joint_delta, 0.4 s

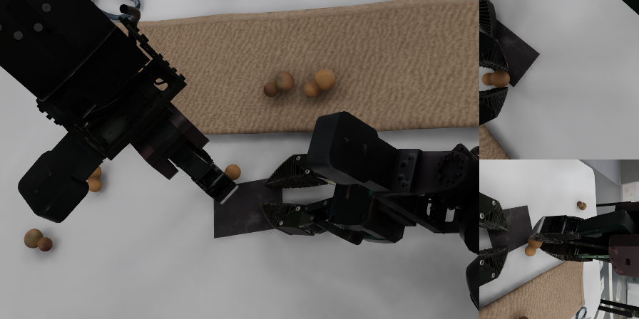R joints -19 -23 46 -80 -10 2 43, 396 89 10, 13 91 -40, 99 -14 0, 20. L joints -86 31 -108 -83 -64 -64 -29, 408 150 22, -1 0 -100, 66 75 0, 22. Camera 149 -211 710, 35 41 -84, 14 -91 -39

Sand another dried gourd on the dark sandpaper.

R502499503504503505499499 L515516499448534528443478
